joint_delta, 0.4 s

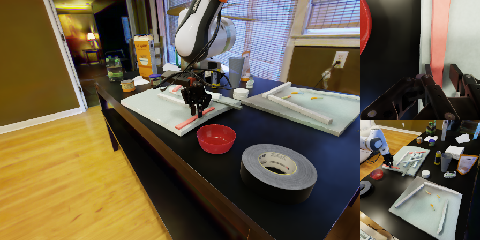R joints 21 43 -14 -106 10 148 90, 632 86 49, 0 -5 -100, 100 6 0, 30. Camera 180 503 337, 71 -53 -46, -62 -78 -6

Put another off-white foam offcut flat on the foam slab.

R503486497493496492501499
